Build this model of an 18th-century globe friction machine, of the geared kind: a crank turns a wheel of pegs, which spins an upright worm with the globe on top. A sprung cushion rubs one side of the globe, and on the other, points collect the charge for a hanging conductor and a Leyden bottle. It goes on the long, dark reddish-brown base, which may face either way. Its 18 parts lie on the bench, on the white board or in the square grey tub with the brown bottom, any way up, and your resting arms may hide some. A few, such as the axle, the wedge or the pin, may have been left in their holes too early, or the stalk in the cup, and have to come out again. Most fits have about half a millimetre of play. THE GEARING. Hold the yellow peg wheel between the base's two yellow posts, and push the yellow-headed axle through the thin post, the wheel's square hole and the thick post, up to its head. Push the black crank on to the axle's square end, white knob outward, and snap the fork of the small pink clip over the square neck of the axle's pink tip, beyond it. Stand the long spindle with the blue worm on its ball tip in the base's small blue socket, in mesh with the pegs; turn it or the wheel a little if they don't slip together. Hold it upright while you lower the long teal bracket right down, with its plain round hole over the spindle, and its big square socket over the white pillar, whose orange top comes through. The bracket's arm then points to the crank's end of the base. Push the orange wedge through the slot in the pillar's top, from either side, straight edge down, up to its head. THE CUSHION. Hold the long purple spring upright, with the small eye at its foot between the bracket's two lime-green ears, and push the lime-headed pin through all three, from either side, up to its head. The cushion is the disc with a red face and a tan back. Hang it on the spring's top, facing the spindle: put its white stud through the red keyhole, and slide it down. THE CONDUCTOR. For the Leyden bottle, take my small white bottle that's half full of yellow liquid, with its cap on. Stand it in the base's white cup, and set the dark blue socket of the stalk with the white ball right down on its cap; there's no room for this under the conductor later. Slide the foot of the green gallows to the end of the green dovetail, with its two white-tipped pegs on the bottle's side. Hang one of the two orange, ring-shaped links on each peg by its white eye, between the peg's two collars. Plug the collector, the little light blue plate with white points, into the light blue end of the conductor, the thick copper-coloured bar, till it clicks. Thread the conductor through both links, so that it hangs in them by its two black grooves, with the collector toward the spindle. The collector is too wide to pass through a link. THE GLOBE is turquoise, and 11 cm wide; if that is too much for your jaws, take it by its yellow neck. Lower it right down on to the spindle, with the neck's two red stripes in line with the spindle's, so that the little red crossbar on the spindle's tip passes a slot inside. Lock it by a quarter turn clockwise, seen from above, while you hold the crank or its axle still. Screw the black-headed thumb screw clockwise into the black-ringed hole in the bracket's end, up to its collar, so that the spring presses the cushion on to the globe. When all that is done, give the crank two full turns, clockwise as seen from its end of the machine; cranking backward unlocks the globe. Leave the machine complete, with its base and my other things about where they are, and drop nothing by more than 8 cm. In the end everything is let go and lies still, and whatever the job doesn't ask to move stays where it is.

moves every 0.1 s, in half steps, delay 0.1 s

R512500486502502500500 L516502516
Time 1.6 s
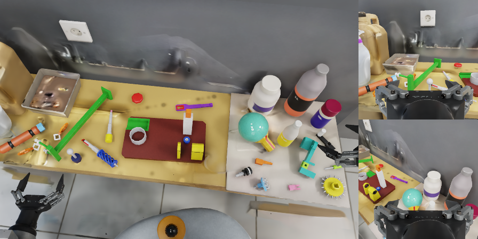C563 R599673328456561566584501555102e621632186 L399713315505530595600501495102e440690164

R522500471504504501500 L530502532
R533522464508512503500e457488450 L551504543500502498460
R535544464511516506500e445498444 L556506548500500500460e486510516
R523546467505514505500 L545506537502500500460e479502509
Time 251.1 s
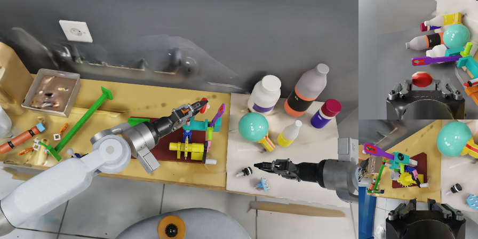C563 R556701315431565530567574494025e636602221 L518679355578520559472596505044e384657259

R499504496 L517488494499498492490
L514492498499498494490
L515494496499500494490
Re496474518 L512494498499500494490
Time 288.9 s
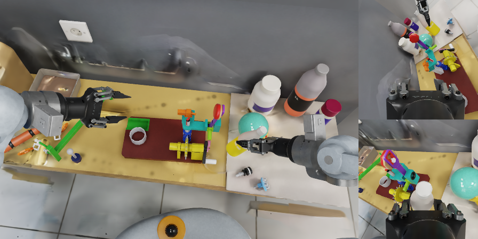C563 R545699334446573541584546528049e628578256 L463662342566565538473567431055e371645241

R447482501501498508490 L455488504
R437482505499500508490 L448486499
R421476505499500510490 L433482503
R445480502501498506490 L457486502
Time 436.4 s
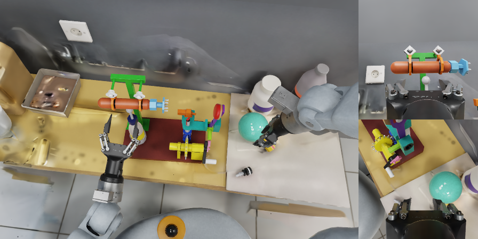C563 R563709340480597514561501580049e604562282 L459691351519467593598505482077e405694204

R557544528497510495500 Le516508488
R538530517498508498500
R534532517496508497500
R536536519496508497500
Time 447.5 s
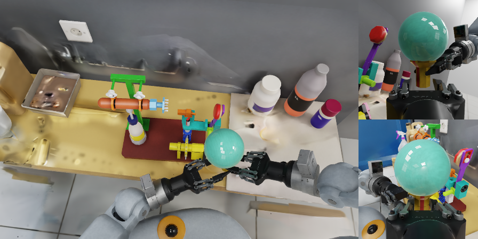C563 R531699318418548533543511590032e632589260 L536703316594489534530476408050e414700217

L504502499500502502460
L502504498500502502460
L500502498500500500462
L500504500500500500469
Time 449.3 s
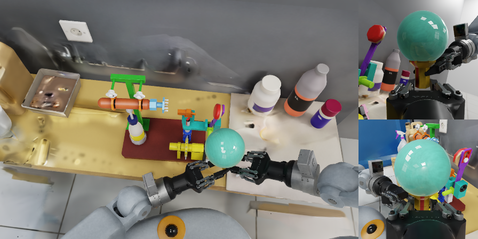C563 R531699318419548533543511590032e632589260 L537703316594490533530477407032e402692230

R496500497 L496502497e456444571
R496500497 L496502497e462444571
R497498495 L494502497e466444568
R495498495 L492502497
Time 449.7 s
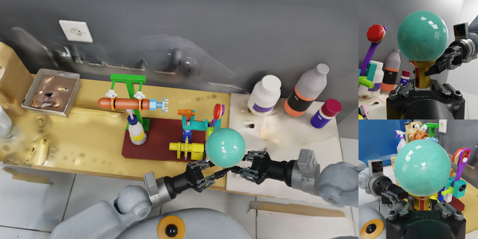C563 R532699319419548533543511590032e632589260 L538703316594490533530477407032e397685241

R495498495 L493502495
R493498495 L492502497
R493498495 L492500497
R493498495 L492500497
R493498495 L492500497
R493498495 L492500497
R493498495 L492500497
R493498495 L492500497
R493498495 L492500497
R493498495 L492500497
R493498495 L492500497
R493498495 L492500497
R493498495500498500514 L492500497
R493498495500498500513 L492500497
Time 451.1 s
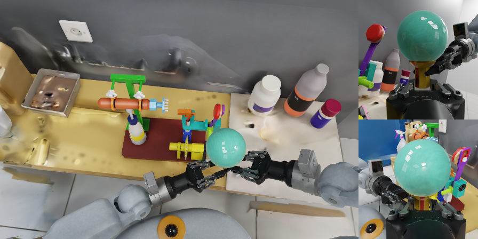C563 R532699319419548533543511589032e632589260 L538703316594490532529478407032e395682244

R492496497500500502511 L490500499
R500498502 L490500499
L490500499
R502502502 L490504501
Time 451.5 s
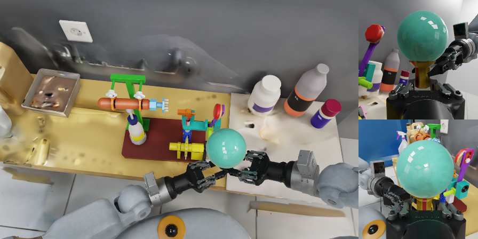C563 R531699318418547533542512590044e632589260 L538703316594490532529477407032e395682245

R503502505 L492504503
R516496498 L493502505
R529488494 L495500503
R540486487 L495500503
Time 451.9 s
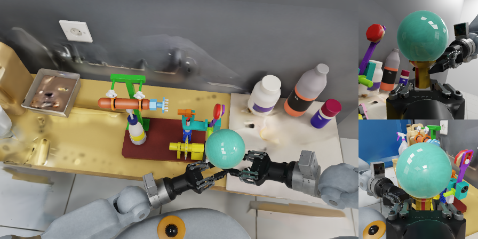C563 R532697317418547533543512590044e631587260 L537703315594490532530477407032e394681246

R545484484
R547484484e486460468
R547482484e492468458
R545484494497496494500 L487484506
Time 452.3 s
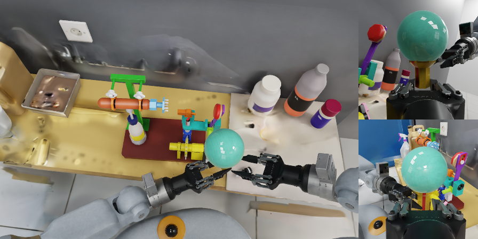C563 R539693313418547532542512590044e628578257 L537703316594490533530477407032e394680246

R544492500493492489500 L474470513
R525516522493488491500 L457470530506492503490
R507536537492484497500e538570505 L450476543509486507490
R499532536496488499500e540574504 L459484535507488507490
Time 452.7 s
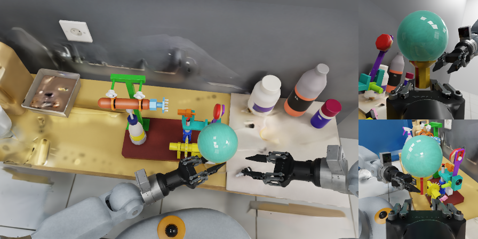C563 R544694313418552522535516592044e628577255 L530699320593491536534479408032e390677245

R496534544501490504490 L465486536507484507490
R488548543501488510490 L462488541507478507490
R490556545500490512493 L462488541505478507490
R495560540502490512500 L467490538503478505490
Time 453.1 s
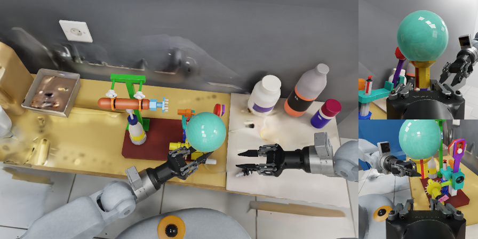C563 R542703320414548513525518595036e636598257 L522697328587494548547485413032e387674242

R499566538504490515500 L470490538503476505490
R499564534504492517500 L473492533503476505490
R504566533505494519500 L478492531503476505490
R506568531507492521500 L477494533501474504490
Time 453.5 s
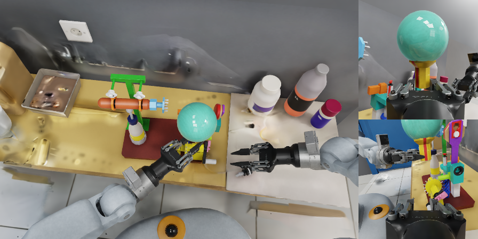C563 R540715325407537506514518597035e638626259 L516696336578496563562489423032e386674240

R508564527506494517500 L484492528502478502490
R502564527505498511500 L489488525502476502490
R499566524503500506500e466598497 L488492529501472504490
R498552516e471576494 L495490520502480502490
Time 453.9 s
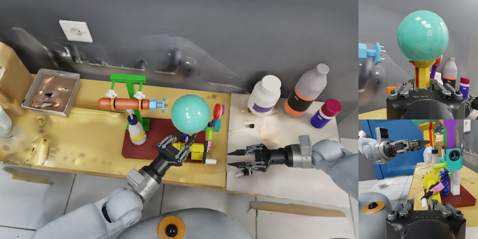C563 R539727329404526502506515599035e633649260 L511695343564498577577492436032e389677239

R490538515 L495492520500478502490
R483532510 L491494523500474502490
R479526505 L500492516502480500490
R492514503 L495496520502474502490
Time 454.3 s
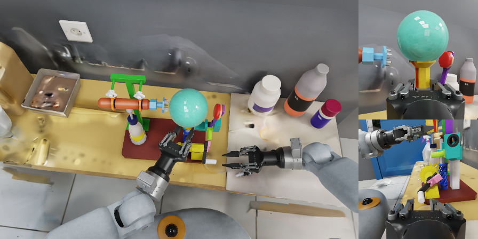C563 R535734330403525502506515599035e629660260 L509694348550499587587494450032e394683240

R502508502 L493500521499470504490
R504506503 L502500512498480502490
R504506501 L498500514500480502490
R504504501 L494500515499476504490
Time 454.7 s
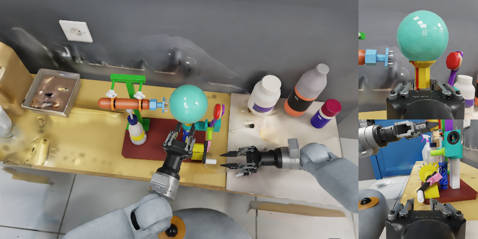C563 R535735331403525503507515599035e628661260 L508694351533501594594496467032e402689242

R504504501 L501502510499478504490
R502504500 L501500508500488502490
Re497510494 L501504508500486502490
Re497510494 L494504511499476504490
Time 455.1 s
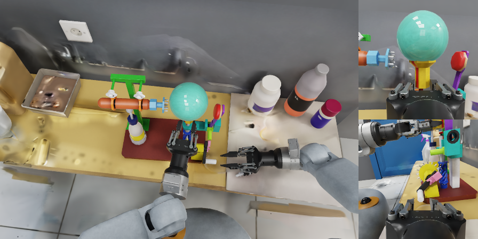C563 R535736331403526503507515599035e628661260 L508694353520502598598498480032e411694243

L503502506500482502490
L501504506500482502490
L497506508499480504490
L503504505498490502490
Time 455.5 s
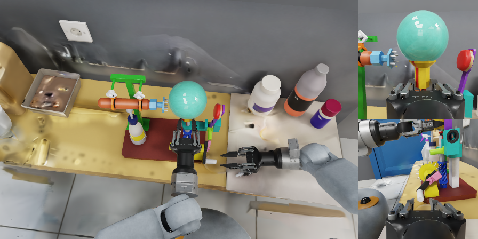C563 R535736331403525503507516599035e628662259 L507695355506502600600499494032e420698245

hold
L496500501
hold
hold
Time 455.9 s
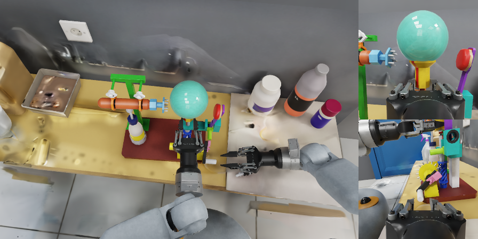C563 R535736331403526503507515599035e628662259 L508695355503503600600500497032e423700245

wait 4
R488502500
R474506500502498502500
R464504499
R465506501
R467504502
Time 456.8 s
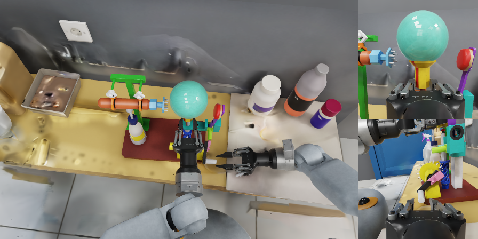C563 R530738331403525502506515599035e626665260 L507695355503503600600500497032e423700245

R464502499
R476500499
R490498499
R498498502500500500466
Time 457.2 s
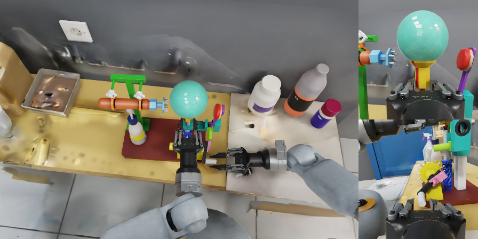C563 R526738331403525502506515599035e625667260 L507695355503503600600500497032e423700245

R498498502500500500466
R498498502500500500478
R498498500500500500486
R498498500500500500486
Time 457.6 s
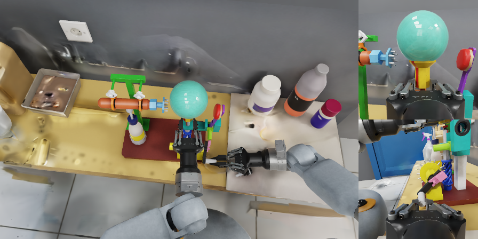C563 R525739331403525502506515599016e625667260 L507695355503503600600500497032e423700245

R498498500500500500486
L500502502502500502490
hold
L502508500
L502510500
L502512500
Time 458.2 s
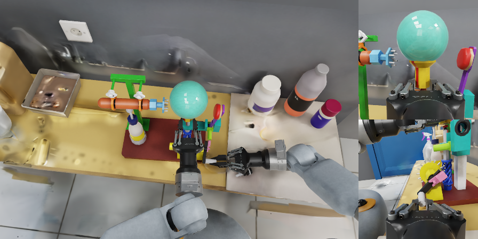C563 R525739331403525502506515599016e625667260 L507696355503502600600501497032e423700245

L502512500
L502516498
L502520498
L502526498
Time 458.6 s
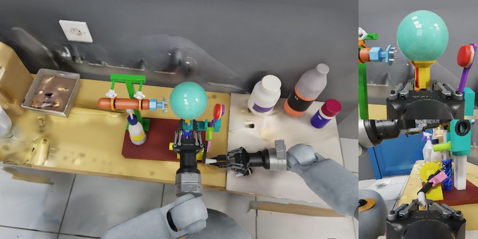C563 R525739331403525502506515599016e625667260 L507697356503501600600500497032e423700245

L500532498
L500540498
L500546498
L502552498495500505490
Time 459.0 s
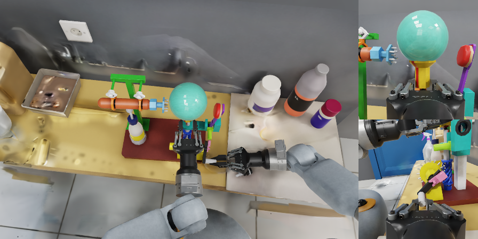C563 R525739331403525502506515599016e625667260 L507697356502499600600499498032e424700244

L502556498493500505490
L500558498491502505490
L500558498491502507490
L500560498491502507490
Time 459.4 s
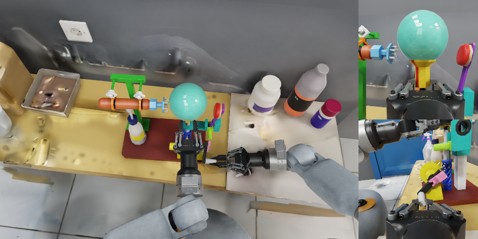C563 R525739331403525502506515599016e625667260 L508697356502497600600498498032e424700244

L500564498489502507490
L500568498489502507490
L500570498489502509490
L500570498489502509490
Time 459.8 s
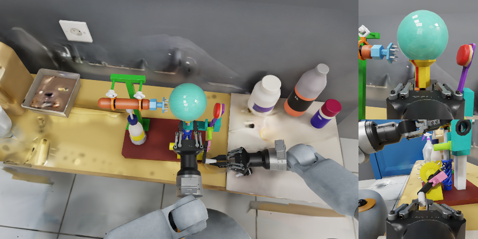C563 R525739331403525502506515599016e625667260 L508697356502495600600497498032e424700244

L500570498487502508490
L500570498487502508490
L500568498487500508490
L500568498487500508490
L500570498487502508490
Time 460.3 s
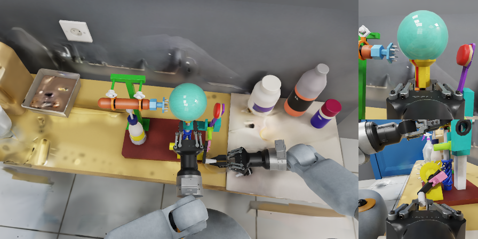C563 R525739331403525502506515599016e625667260 L508697356502495600600497498032e425700244

L500568498487502508490
L500568498487502508490
L500568498487502508490
L500568498487502508490
L500568498487502508490
L500568498487502508490
L500568498487502508490
R500500500 L500500500500500500490
hold
L500496500
hold
L500496500
hold
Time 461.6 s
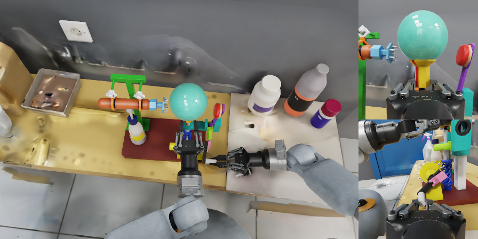C563 R525739331403525502506515599016e625667260 L508697355502496600600497498032e425700244

hold
L500498502500502502490
L500496500497504504490
L500496500497506506490
L500496500497506506490
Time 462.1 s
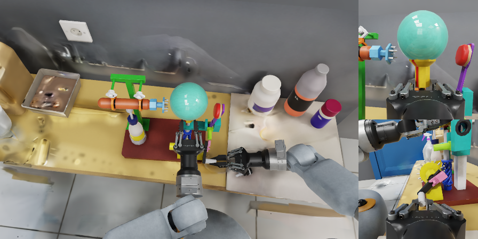C563 R525739331403525502506515599016e625667260 L508697355504497600600499496032e424700244

L498502500
L500504500
L500506500
L500510500
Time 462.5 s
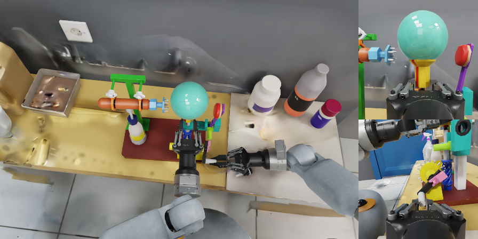C563 R525739331403525502506515599016e625667260 L508697356506498600600500494032e422699245

L500510498
L500512498
L500512498
L500514498
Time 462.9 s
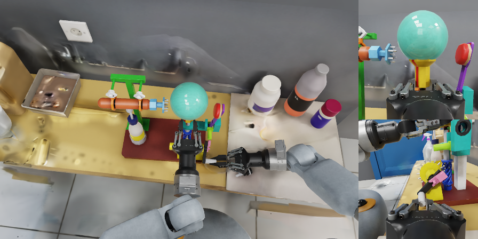C563 R525739331403525502506515599016e625667260 L508697356505497600600500495032e422699244

L500514498
L500512498
L500506498
L500506498
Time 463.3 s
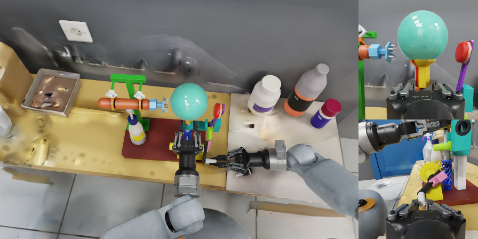C563 R525739331403525502506515599016e625667260 L508698356506497600600500494032e422699244

L500504500
L500504500
hold
hold
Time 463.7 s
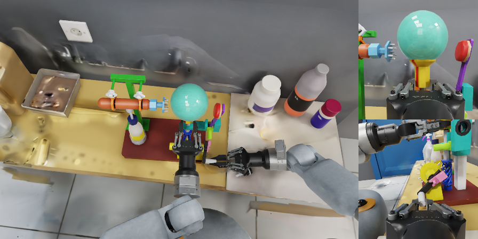C563 R525739331403525502506515599016e625667260 L508699355506498600600501494032e422699244

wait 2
L500504500
L500506500
L500508500502502500490
L502508500
L500510502500502500490
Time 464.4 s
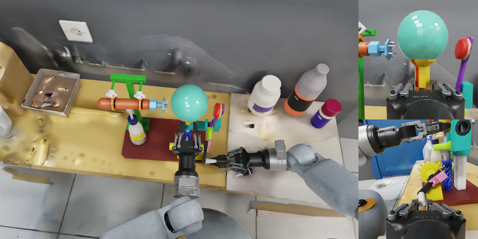C563 R525739331403525502506515599016e625667260 L508701355506497600600501494032e421699244

L500506500
L500504500
hold
hold
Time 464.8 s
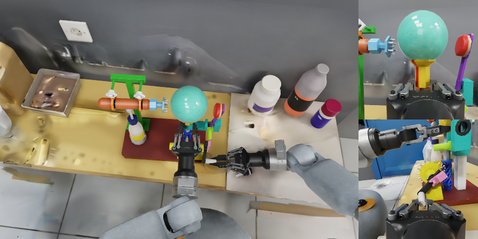C563 R525739331403525502506515599016e625667260 L508702356507497600600501493032e421699244

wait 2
L500504500
L500508500500502500490
L500510500
L500510502
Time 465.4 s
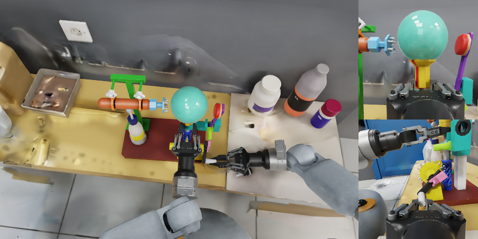C563 R525739331403525502506515599016e625667260 L508703355508497600600500492032e421699243

L500510502
L500512500500502500490
L500512500
L500514502
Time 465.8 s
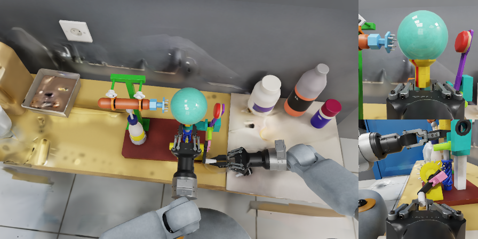C563 R525739331403525502506515599016e625667260 L508704355509497600600500491032e421699243

L500512502
L498512500500502500490
L500510500
L498508502
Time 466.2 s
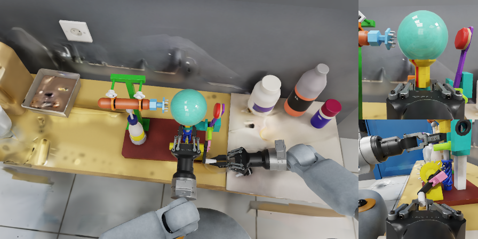C563 R525739331403525502506515599016e625667260 L508706355510497599600500490032e420699243

L498506502
L500506502
L500506502
L498506500
L498504500
L500504502
L500504502
L498504500
L498504500
L500504502
L500504502
L500500500500516502490
L500498500500534502490
L500496500500540502490
